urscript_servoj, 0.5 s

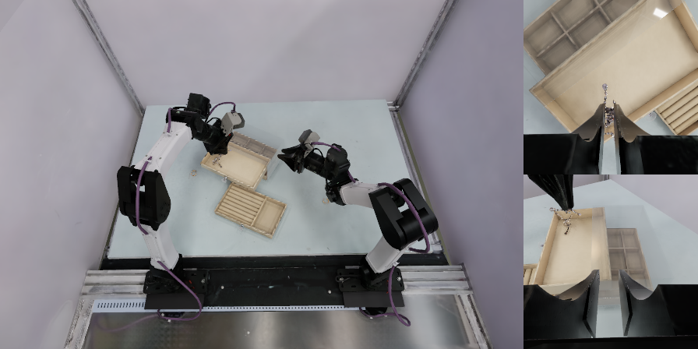R joints 23 94 38 57 -34 -2, 371 -45 186, 55 84 1, 84 -54 5, 20. L joints -13 108 96 -52 28 46, 409 153 161, 27 -54 -80, -91 -41 -2, 8. Camera -177 4 972, 51 2 -86, -1 -100 -3
servoj([0.3968, 1.6473, 0.6711, 0.9931, -0.5918, -0.0401]) # right
rq_move(197) # right
servoj([-0.2335, 1.8910, 1.6716, -0.9114, 0.4800, 0.8089]) # left
rq_move(232) # left

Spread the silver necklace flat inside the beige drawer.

rq_move(195) # right
servoj([-0.3743, 1.8215, 1.5122, -0.7317, 0.3972, 0.6820]) # left
rq_move(255) # left
